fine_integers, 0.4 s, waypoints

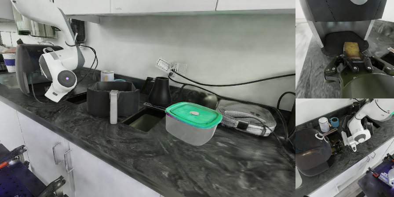R 491 312 40, 36 84 -41, 92 -40 0, 57. Camera 6 -535 336, 83 43 -35, 48 -87 8
49118,31241,3979,-18661,-12209,-12048,5685

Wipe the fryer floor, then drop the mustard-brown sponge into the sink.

47443,24382,4259,-20220,-10695,-13069,1692
